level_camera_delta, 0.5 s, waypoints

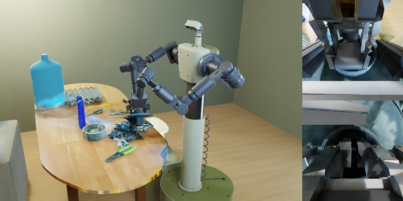R -87 711 1637, 8 87 -49, -15 50 85, 8. L -87 685 1657, -11 77 63, 99 0 17, 73. Camera 871, 0 34 94, 100 0 0

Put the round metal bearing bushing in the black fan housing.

R500501501501500499513 L500501498500500500459
